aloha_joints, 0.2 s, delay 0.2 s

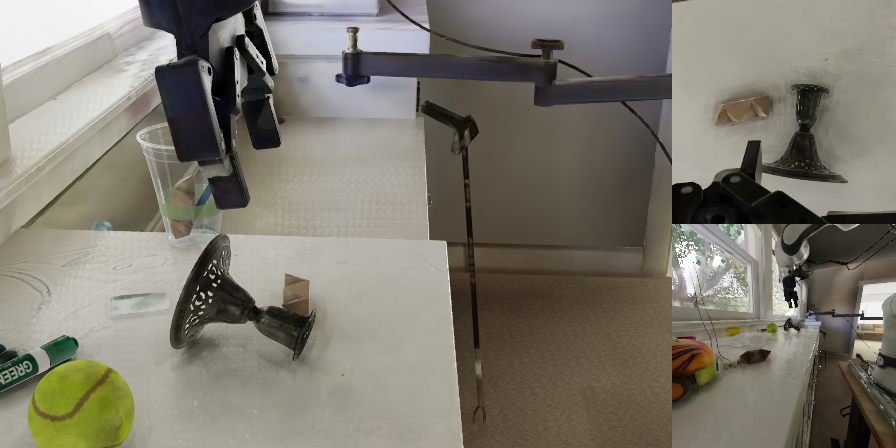R joints -10 -9 -2 -117 -9 97 2, 442 -136 152, -20 -12 -97, 17 97 -15, 88. Camera 386 457 344, 0 -93 -36, -100 0 0
[-0.178, -0.161, -0.034, -2.040, -0.154, 1.695, 0.030, 1.00]

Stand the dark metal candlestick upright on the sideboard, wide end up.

[-0.217, -0.057, -0.087, -1.984, -0.066, 1.703, -0.043, 1.00]
